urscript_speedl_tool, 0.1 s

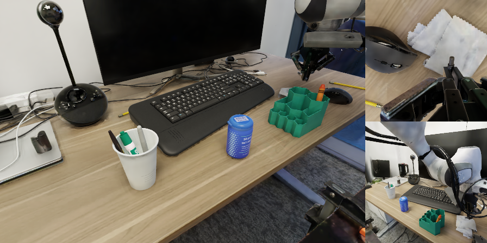R 412 292 721, 4 99 17, -98 1 22, 7. Camera 368, -2 54 84, 100 4 0

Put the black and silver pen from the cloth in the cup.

speedl(in_tool([-0.001, 0.002, -0.004, 0.00, 0.00, 0.00]), a=5)
rq_move(255)
